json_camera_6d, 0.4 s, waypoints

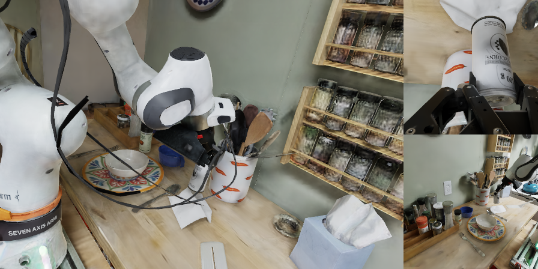R 10 80 745, 11 70 71, -76 -40 51, 44. Camera 513, 18 -91 -38
{"arm": {"position": [0.010, 0.080, 0.745], "rotation": [-0.642, 0.595, -0.484, -0.759, -0.403, 0.511], "gripper": 0.044}}

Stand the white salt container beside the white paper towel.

{"arm": {"position": [0.089, 0.146, 0.736], "rotation": [-0.558, 0.722, -0.409, -0.806, -0.353, 0.476], "gripper": 0.004}}
